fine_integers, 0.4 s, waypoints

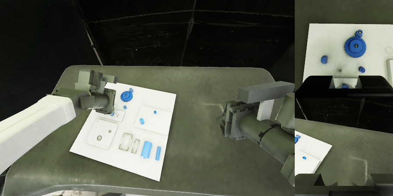R 332 -248 159, 77 12 -62, 16 -99 1, 30. L 430 167 40, 48 -13 -87, -25 -97 1, 10. Camera 189 -28 543, 51 5 -86, 1 -100 -5
33215,-24847,15904,-27642,-2236,-13365,3034,43035,16710,3979,29461,-3780,7762,956

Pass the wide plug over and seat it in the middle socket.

33174,-24847,15852,-27602,-2052,-13477,3028,43038,16671,3612,29561,-3840,7534,0
